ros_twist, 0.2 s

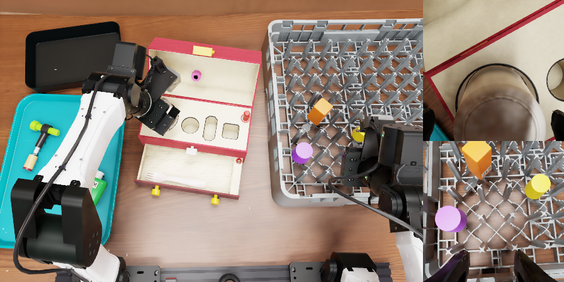R 236 -265 215, 55 -4 -83, -6 -100 0, 31. L 386 152 134, 27 -24 -93, -63 -77 2, 87. Camera 32 36 907, 33 -1 -94, -2 -100 1

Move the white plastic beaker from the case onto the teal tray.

right_twist: {linear: {x: 0.000, y: 0.000, z: 0.000}, angular: {x: 0.00, y: 0.00, z: 0.00}}
right_gripper: {position: 0.032}
left_twist: {linear: {x: -0.001, y: -0.007, z: 0.000}, angular: {x: 0.04, y: -0.04, z: -0.05}}
left_gripper: {position: 0.058}
